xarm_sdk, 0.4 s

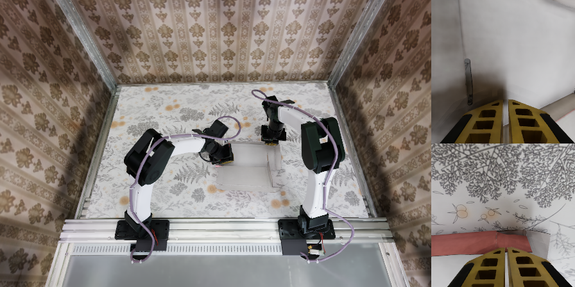R 362 -212 33, 1 -1 -100, -13 -99 0, 0. L 290 -31 14, 3 -51 -86, 4 -86 51, 0. Camera -169 0 946, 50 3 -86, 0 -100 -3
right.set_servo_cartesian([361.9, -211.6, 32.7, 179.8, -0.7, -7.4])
right.set_gripper_position(0)
left.set_servo_cartesian([289.5, -30.7, 13.8, 149.0, -0.1, 2.7])
left.set_gripper_position(0)

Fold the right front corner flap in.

right.set_servo_cartesian([362.1, -211.5, 52.0, 180.5, 0.1, 0.9])
right.set_gripper_position(347)
left.set_servo_cartesian([292.3, -20.2, 7.0, 151.6, -0.3, 3.8])
